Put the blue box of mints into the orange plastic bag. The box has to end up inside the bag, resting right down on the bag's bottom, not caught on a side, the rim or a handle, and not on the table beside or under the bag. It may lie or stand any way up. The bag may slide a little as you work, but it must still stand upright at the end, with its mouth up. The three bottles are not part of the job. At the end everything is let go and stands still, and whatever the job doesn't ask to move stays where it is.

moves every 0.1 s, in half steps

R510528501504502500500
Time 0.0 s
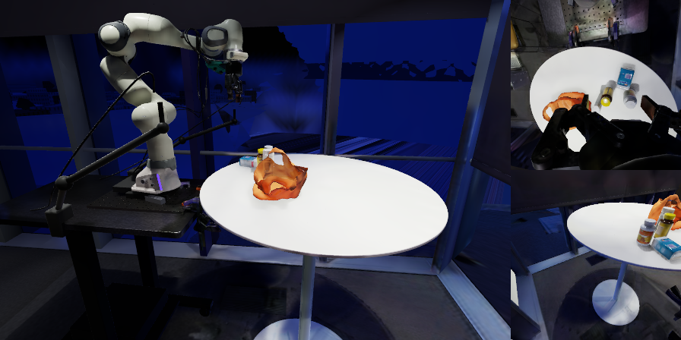C519 R474528572500597475529524592087e354465571

R519556505509504499500
R529584505512508500500
R524574504512508500500
R524578504512508500500
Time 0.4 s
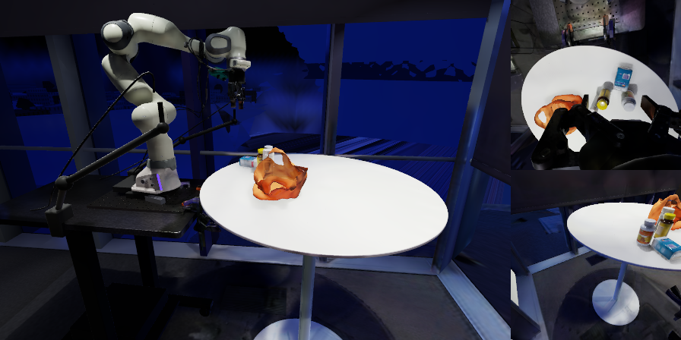C519 R477536573500597478531521593087e357464571

R526580505513510499500
R529588505515510498500
R523570502513510499500
R524572501513510499500
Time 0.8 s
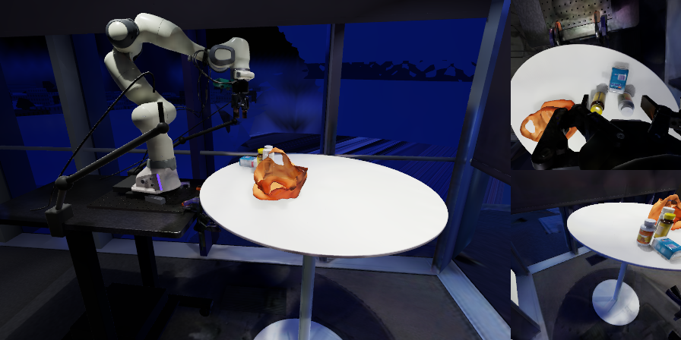C519 R481549574499599484533516593087e364461570

R527576502513512499500
R530586503515512498500
R522570501511510498500
R522574501512510500500
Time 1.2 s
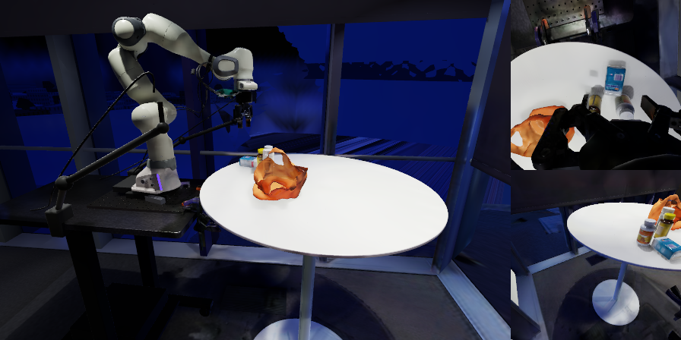C519 R484560575499599489537511592087e370459569

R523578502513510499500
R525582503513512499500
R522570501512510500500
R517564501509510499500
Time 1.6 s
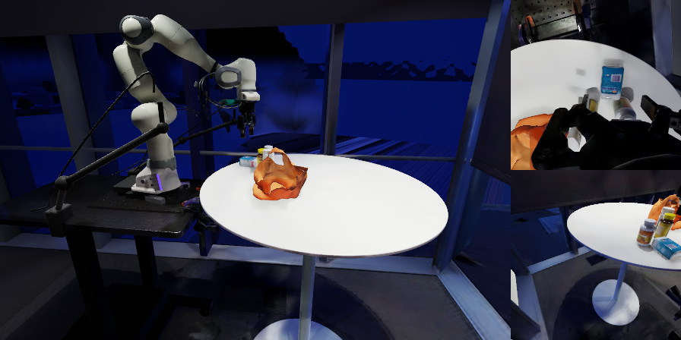C519 R487570575499600494539506592087e377458568

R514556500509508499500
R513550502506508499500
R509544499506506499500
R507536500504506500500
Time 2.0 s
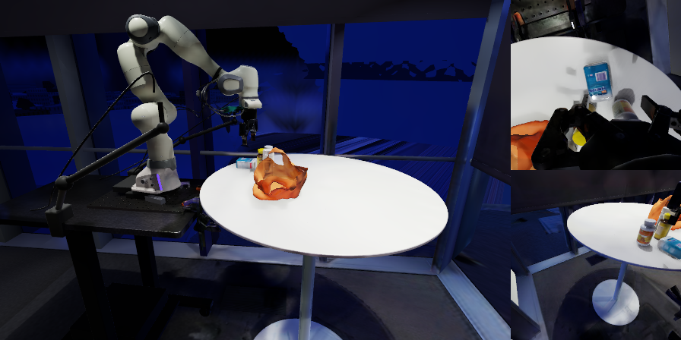C519 R489578576498600497541503591087e384457567

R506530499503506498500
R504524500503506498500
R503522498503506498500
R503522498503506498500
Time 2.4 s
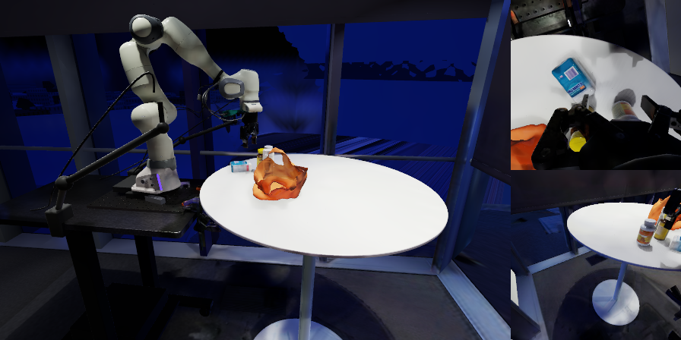C519 R490581576498600499542502591087e388457566

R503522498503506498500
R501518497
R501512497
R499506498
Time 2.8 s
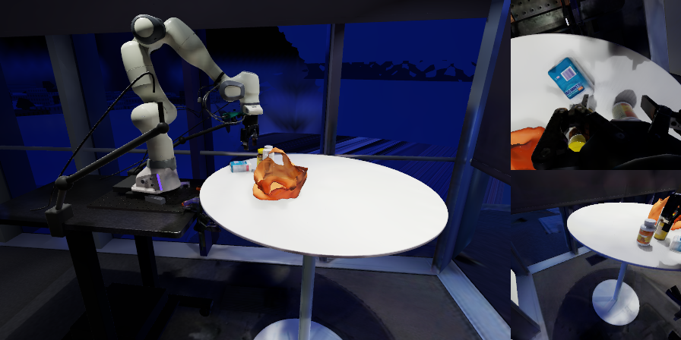C519 R491583576499600499542501591087e390456566

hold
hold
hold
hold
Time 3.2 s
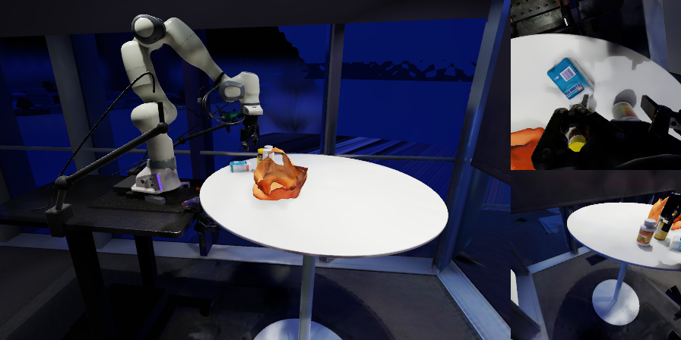C519 R491584576499600500543501590087e390456566

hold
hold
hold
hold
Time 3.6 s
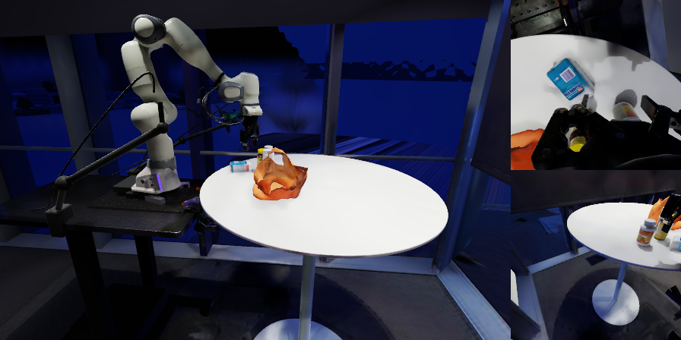C519 R491584576499600500544500590087e390456566

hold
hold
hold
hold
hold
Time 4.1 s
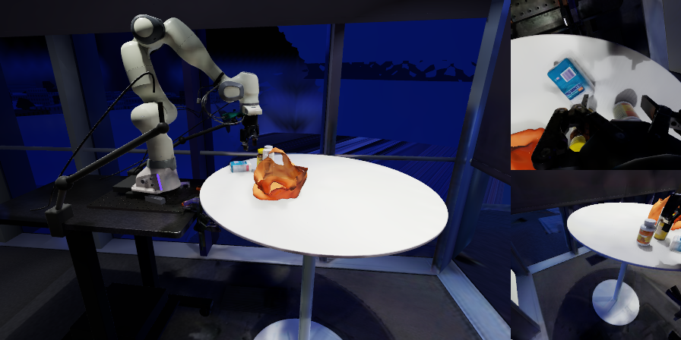C519 R491584576500600500544500590087e389456566

hold
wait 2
R491500485501484502500
R481498469501470502500
R472496454500458500500
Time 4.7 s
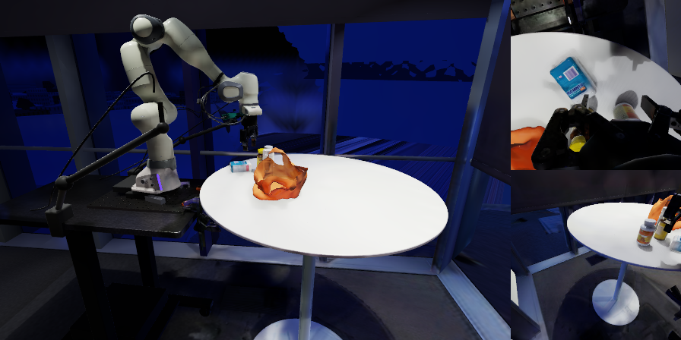C519 R490584575499600500540500592087e389456566

R466494446500452500500
R464494445500448500500
R462496446500446500500
R461502449500446500500
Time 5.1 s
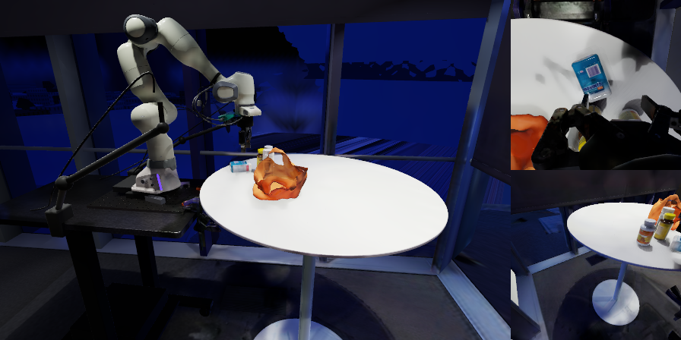C519 R485584566499600500516500599087e383457566

R462508450500446500500
R466522457500446500500
R473532465500444500500
R484544477497458499500
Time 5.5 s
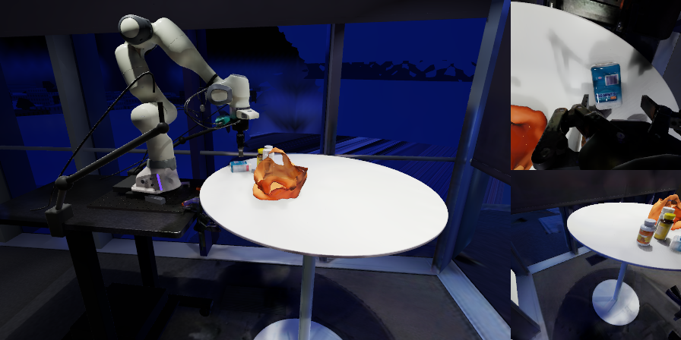C519 R481586560499600500495499600087e380457565

R493550488497472499500
R500550496497482499500
R504544500498488501500
R506538499498490501500
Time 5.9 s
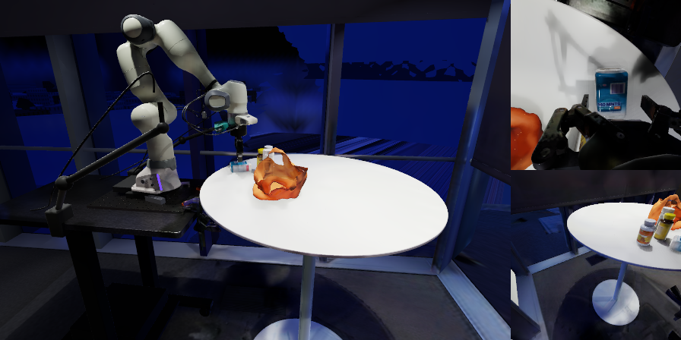C519 R479593558500600500486500599087e384456564

R507532500498490501500
R507530500498490501500
R507528500498492501500
R507528500498492501500
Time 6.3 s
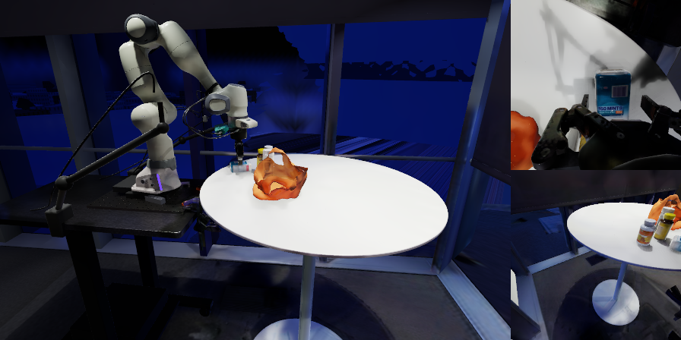C519 R479596558500600500486500599087e387456563

R507528500498492501500
R507522500498492501500
R504518500498492501500
R504512500498492501500
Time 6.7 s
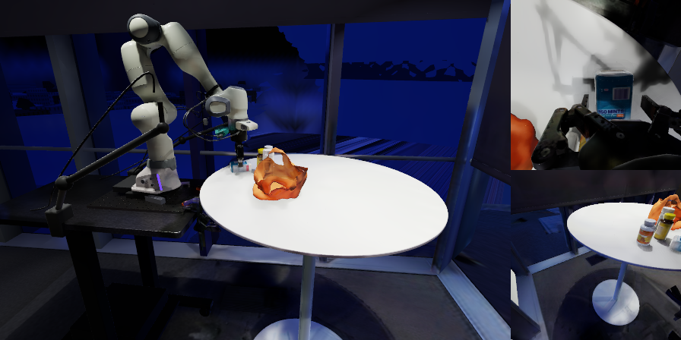C519 R479598558500600500486500599087e390456563

R506508499498492501500
R506508499498492501500
R506506499498492501500
R507506500
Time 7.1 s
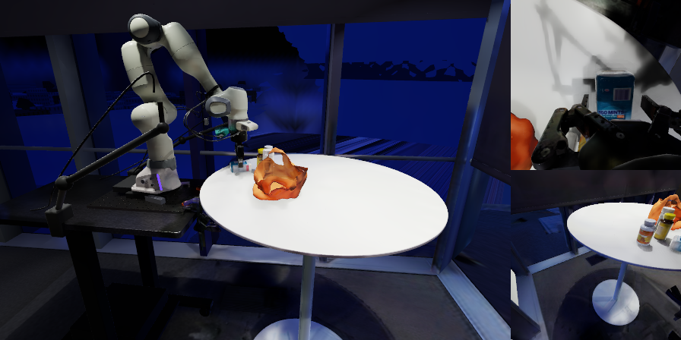C519 R479599558500600499484501599087e391456563

R506504501
R506502501
R507500500
R504498500
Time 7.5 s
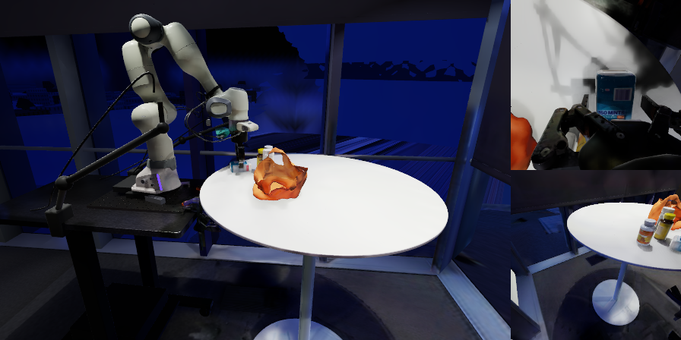C519 R479599558499600499482501598087e392456562

hold
hold
hold
hold
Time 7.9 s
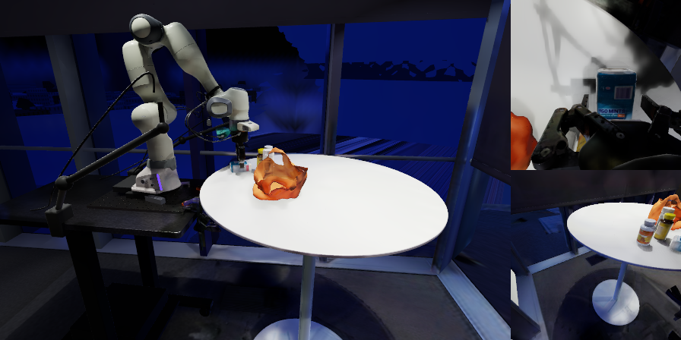C519 R480599558499600499482501598087e392456562

R498500501500502500460
R498500501500502500460
R498500501500502500460
R498500501500502500460
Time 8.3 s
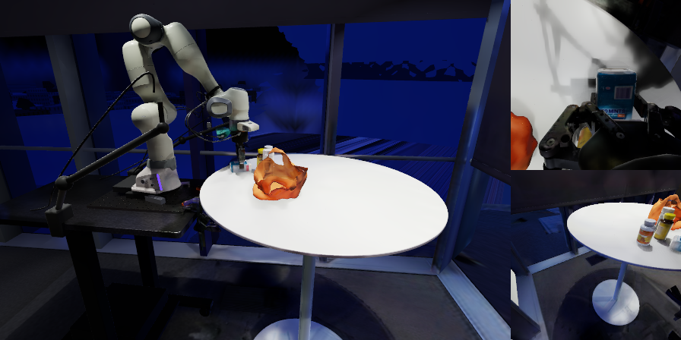C519 R480599558499600499482501598065e392456562

R498500501500502500460
R498500501500502500460
R498500501500502500460
R498500501500502500460
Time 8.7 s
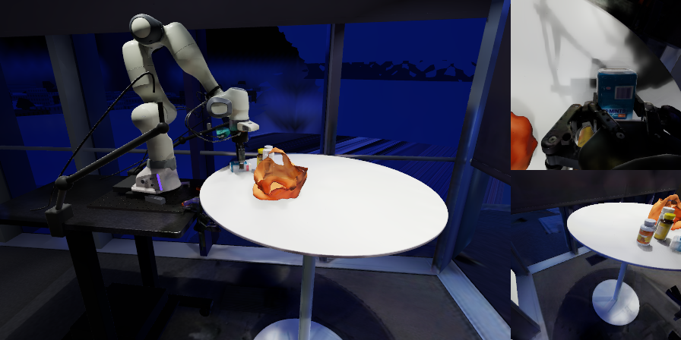C519 R480599558499600499482501598058e392456562

hold
hold
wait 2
R498478501
R498458501
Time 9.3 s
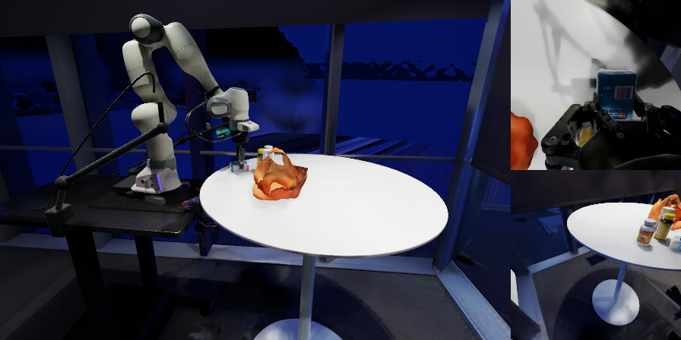C519 R480599558499600499483501599058e391456562

R498416501
R498376501
R498346501
R497332502
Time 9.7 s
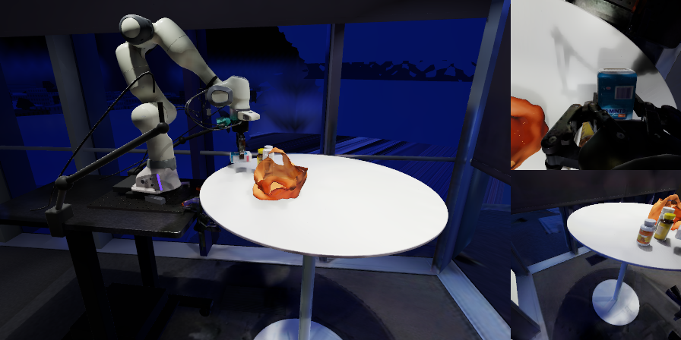C519 R480588558498600498483502599058e382457564

R506338482
R516350464
R526386444
R535418424503494501490
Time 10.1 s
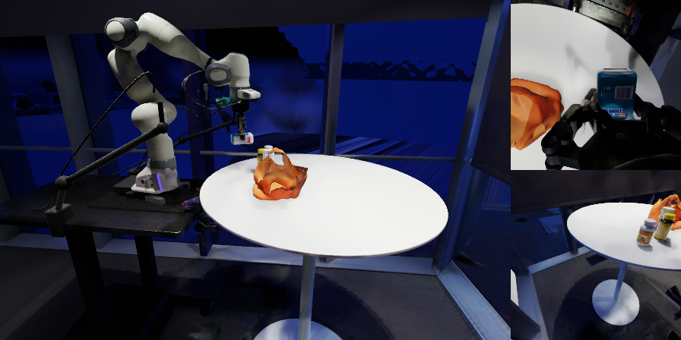C519 R482565555501600499485501599058e368459565

R540442412500492504490
R530468430501492506490
R536476428500494507490
R541478425499494506490
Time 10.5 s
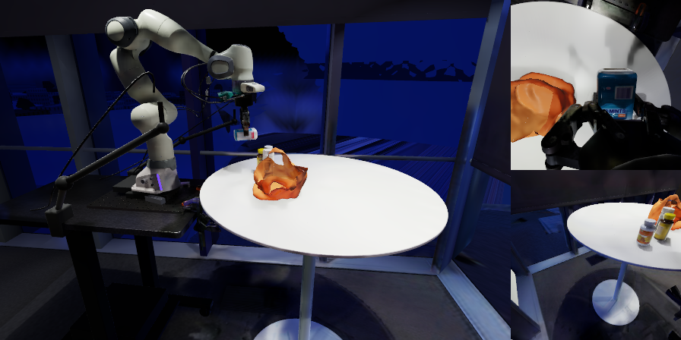C519 R487558545502600500485501599058e372458564

R547474412499494506490
R537480430499494506490
R538482425500494507490
R542484420500492507490
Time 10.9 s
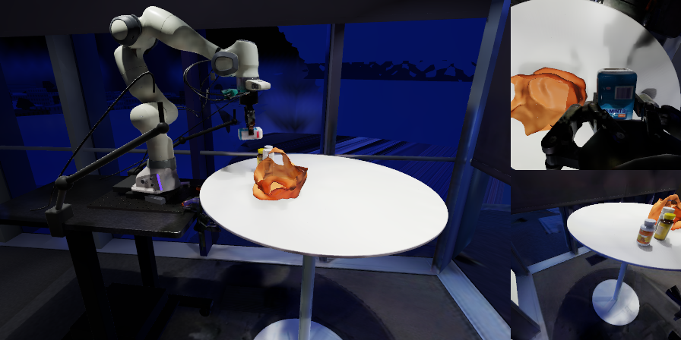C519 R492556536502600500485501599058e378457562

R547482409499492506490
R536488426499492506490
R539490422499494506490
R542492420499494506490
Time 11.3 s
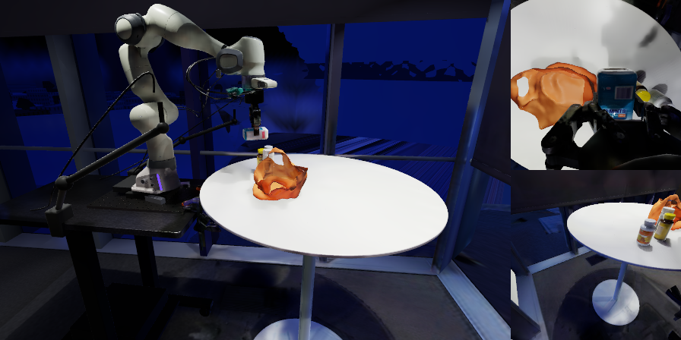C519 R498554526502600499485501599058e385456559

R547492409499494506490
R536494426501492506490
R539498422501492506490
R543500417500492507490
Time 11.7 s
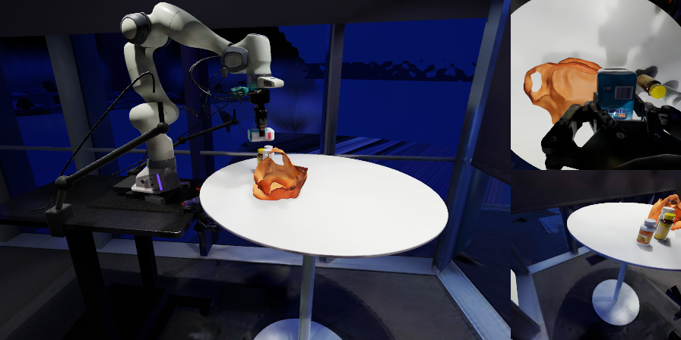C519 R503553517502600499484501599058e392456556

R548500407499494506490
R538502425499494506490
R539506422499494506490
R541510418501492506490
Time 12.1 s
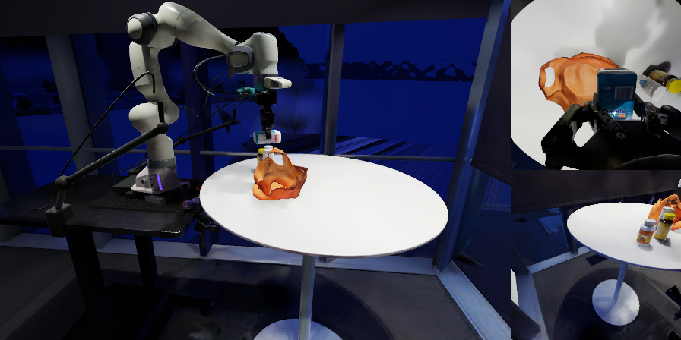C519 R510553506502600499484501599058e401457552

R542512413501492506490
R535510424501494506490
R533516432500494504490
R531518443500494504490
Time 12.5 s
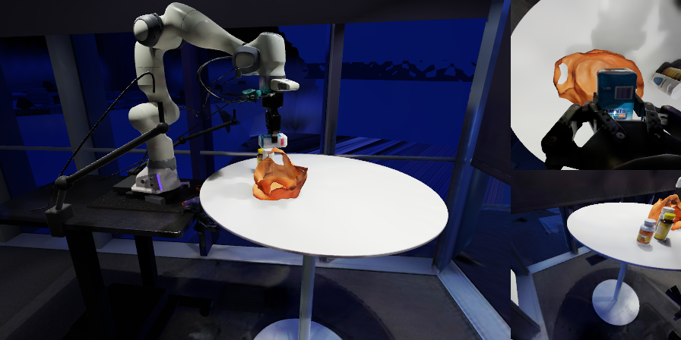C519 R514555497501600499484502599058e408459549

R528516450502494503490
R524516455502494503490
R521514459502494503490
R517512463502494503490
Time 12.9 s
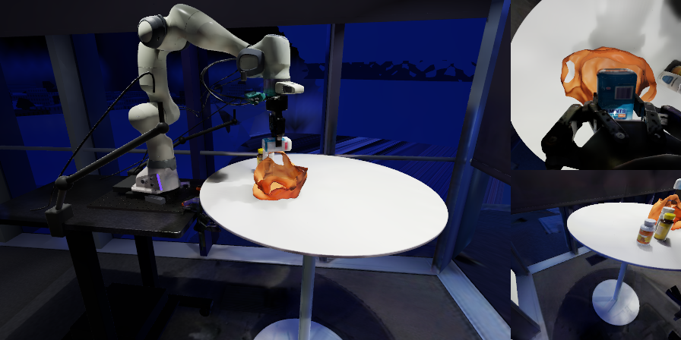C519 R517556492500600498484502599058e413460546

R515510467502494503490
R513510471504494502490
R513510471504494502490
R511510472504494502490
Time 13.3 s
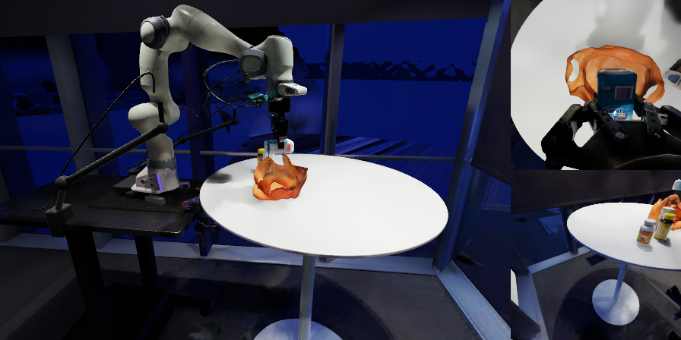C519 R519558489500600498484502599058e415461545

R510508478504494502490
R506506482504494502490
R504504488504494502490
R501504490504494502490
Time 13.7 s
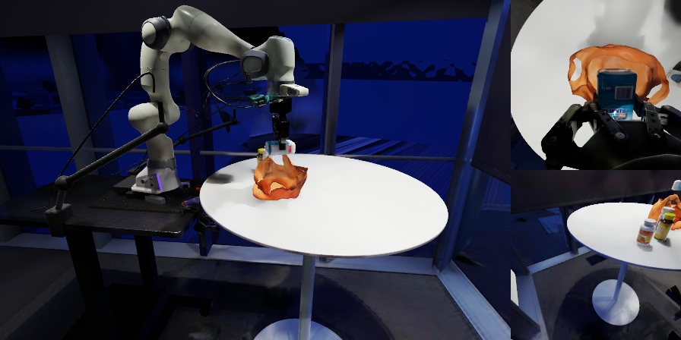C519 R520558488500600498483502599058e417462544

R501504490504494502490
R501504490504494502490
R502504492
R501502494
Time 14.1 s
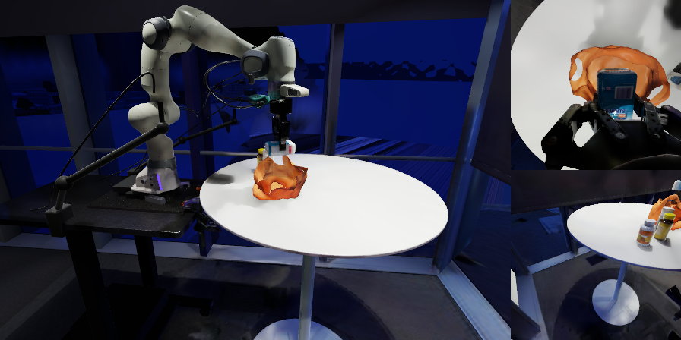C519 R520558487499600499481501598058e417462544

hold
hold
hold
hold
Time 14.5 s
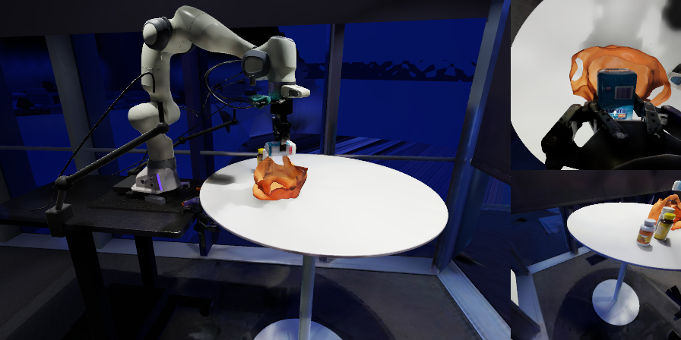C519 R520559486499600499481500598058e418463543

hold
R499530503
R499560506500502500490
R500588507
R503580505
R504586507
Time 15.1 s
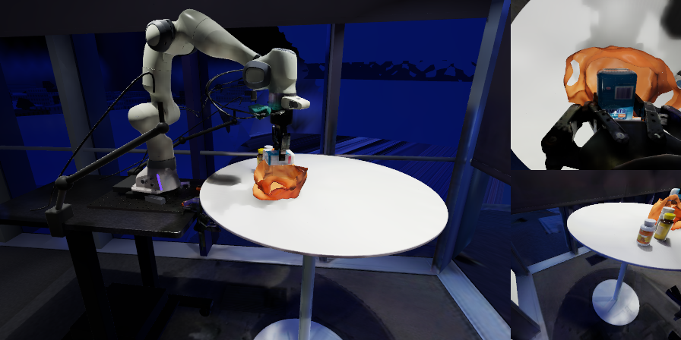C519 R519568487497600501481499598058e421464542

R504586507497504495490
R504594510497504495490
R503574508497504495490
R503574508497504495490
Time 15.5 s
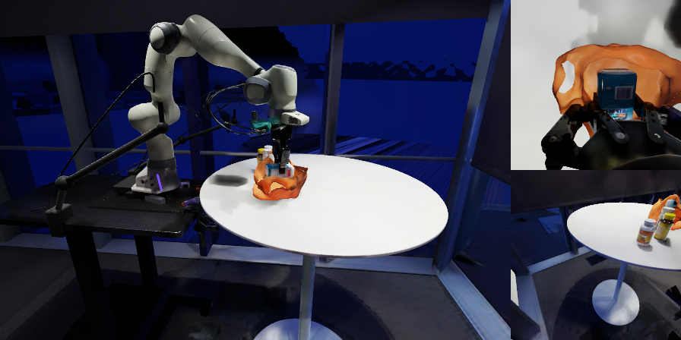C519 R519579487497600501481499598058e425466540

R503570508496504493490
R503566508496504493490
R501562509497504495490
R501552509497504495490
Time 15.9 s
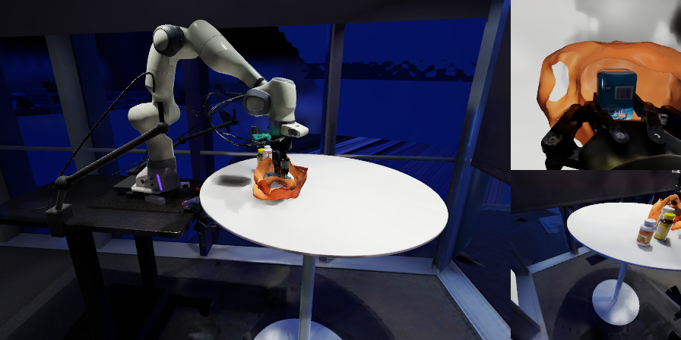C519 R520590488497600501481499598058e428468539

R503540508497504495490
R503532505497504495490
R503526505497504495490
R503524505497504495490
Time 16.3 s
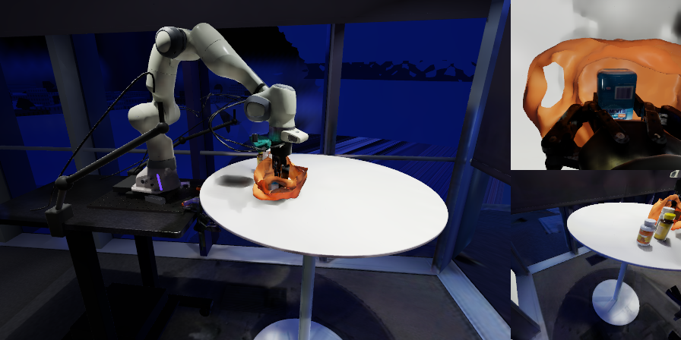C519 R520594488497600501481499598058e430470538

R501524506497504495490
R501524506497504495490
R501526506497504495490
R501520506497504495490
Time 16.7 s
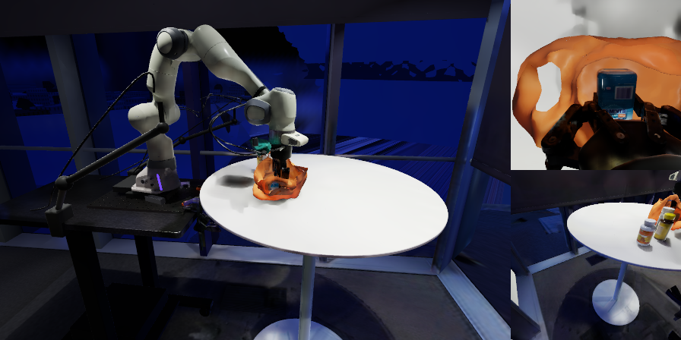C519 R520597488497600501481499598058e432471538

R500514504497504495490
R500508504497504495490
R500504504497504495490
R500504504497504495490
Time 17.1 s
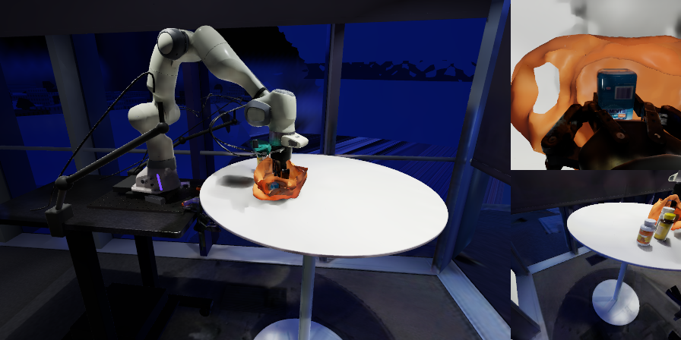C519 R520598488497600500481499598058e432471537

R500504504497504495490
R499502506497504495490
R496500505
R495496503
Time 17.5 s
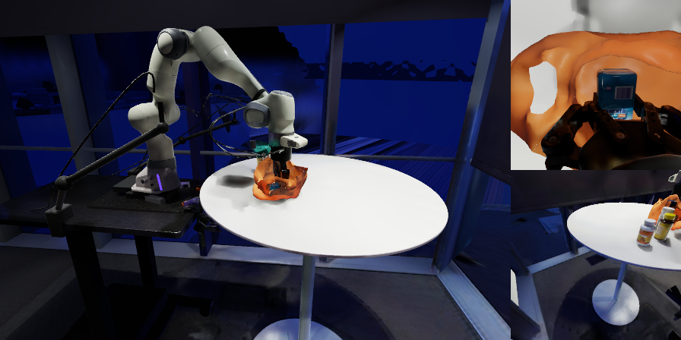C519 R521599489499600499482500598058e432471538

R495496503
R494496501
R496496500
R499496498
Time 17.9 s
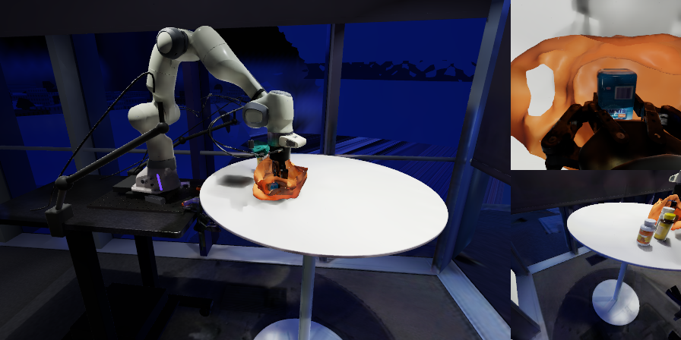C519 R520599489499600499483501599058e431470538

R501496497
hold
hold
hold
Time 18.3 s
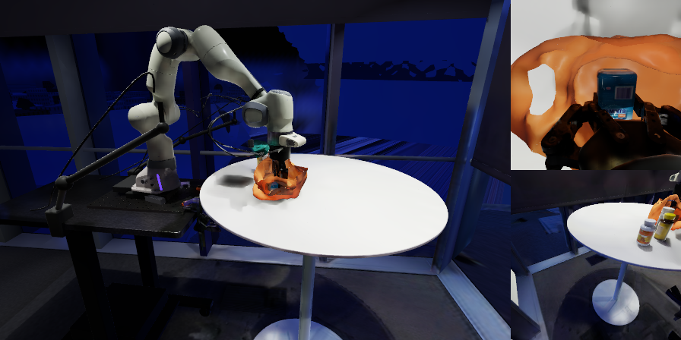C519 R520598489500600499483501599058e431470538

R499502498500498500514
R499502498500498500513
R499502498500500500513
R499502498500498500508
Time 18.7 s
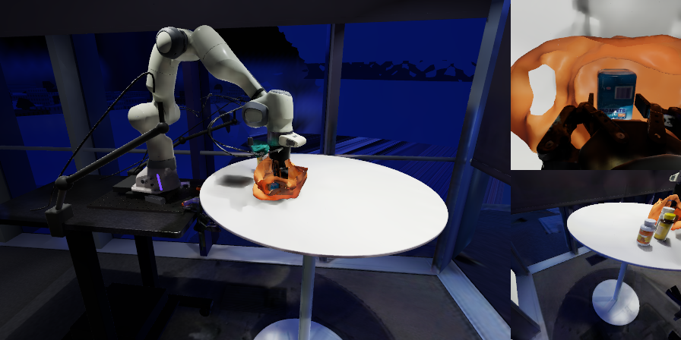C519 R520598489500600499483501598071e431470538

hold
hold
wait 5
R501460497
R501418494
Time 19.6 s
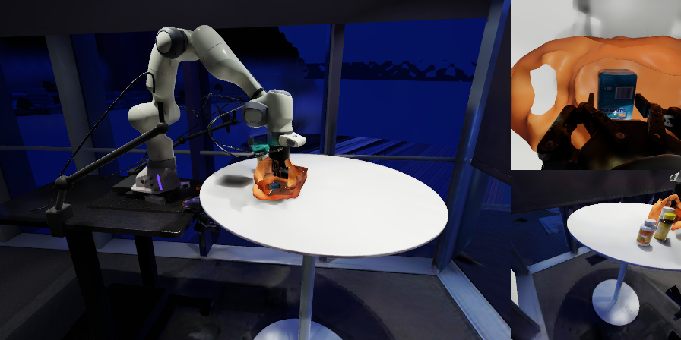C519 R520597489500600499482501598071e430469538

R502378492
R497352492
R496344493
R494346494
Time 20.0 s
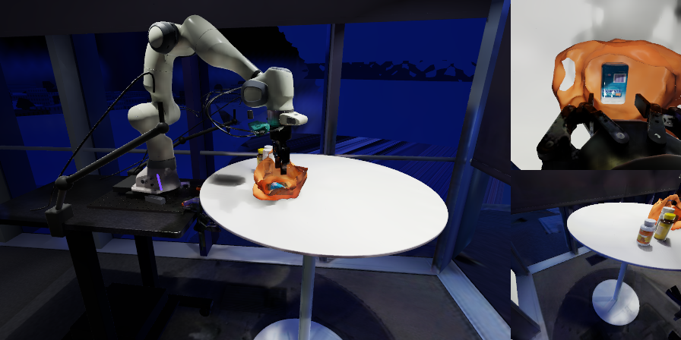C519 R521580487502600498482502598071e424465541

R492352495503500505500
R494358494503500505500
R495402496503500505500
R497444499501500506500
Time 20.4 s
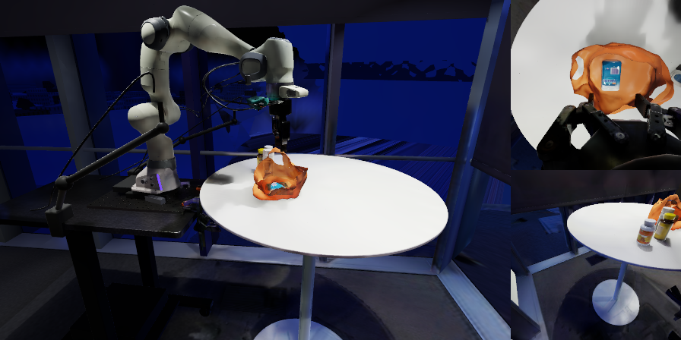C519 R520558486502600498482502598071e416462543

R498480501503500508500
R499498503503500508500
R501502502504500507500
R501500502503502505500
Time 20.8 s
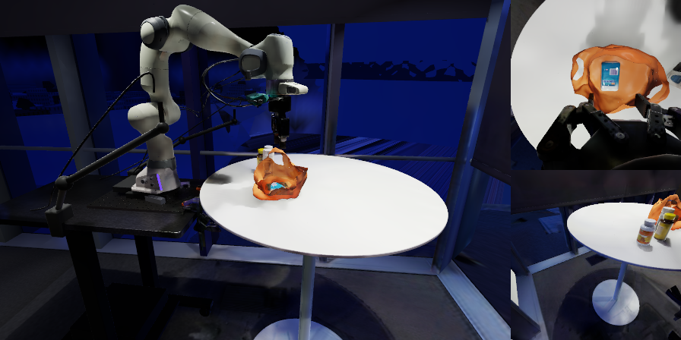C519 R519557486501600498482502598071e416462544

R504500500
R506500499
R504500500
hold
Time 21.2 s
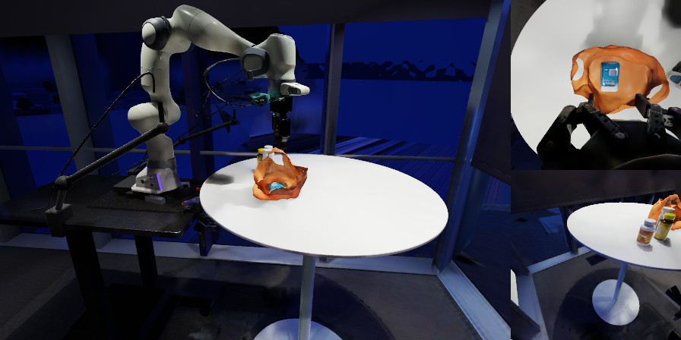C519 R520557486499600499482501598071e417462543

hold
hold
hold
hold
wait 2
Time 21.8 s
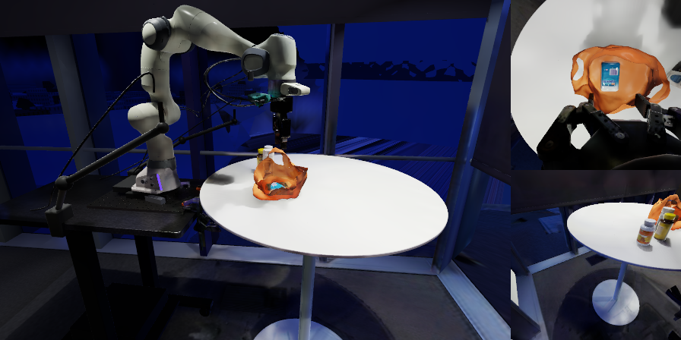C519 R520557486499600499482501598071e418462543

hold
hold
hold
hold
